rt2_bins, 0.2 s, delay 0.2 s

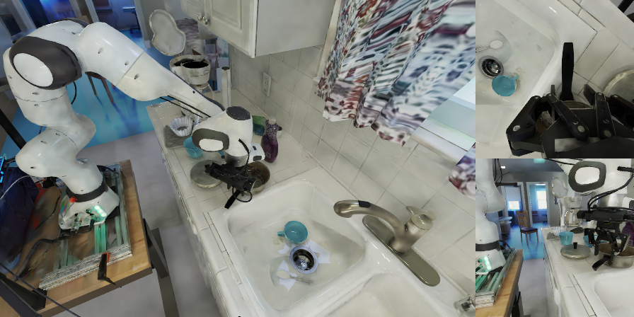R 506 -251 60, -1 2 -100, -57 82 2, 55. Camera 276 -752 739, 31 66 -68, 91 -42 0

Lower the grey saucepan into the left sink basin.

0 128 128 125 128 128 128 88
